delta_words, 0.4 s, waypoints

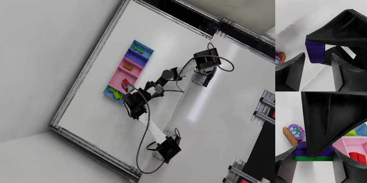R 66 1208 121, -68 12 -72, -72 -31 62, 63. L 55 1195 112, 24 75 62, 67 -58 46, 52. Camera 1336, 0 99 12, 100 0 0

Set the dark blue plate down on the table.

R right 0 cw 1 close 12 L down 6 tipaway 0 close 1
